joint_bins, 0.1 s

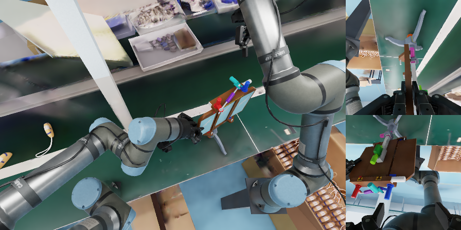R joints -64 -123 -24 -171 104 1, 421 -254 493, -74 -11 -66, 26 -95 -14, 88. L joints -127 -68 -134 -25 72 199, 229 -57 304, 33 -62 -71, 89 46 1, 15. Camera -80 39 1008, 46 1 -89, -1 -100 -2

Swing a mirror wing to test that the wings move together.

128 128 128 128 128 128 255 131 129 128 125 124 133 42
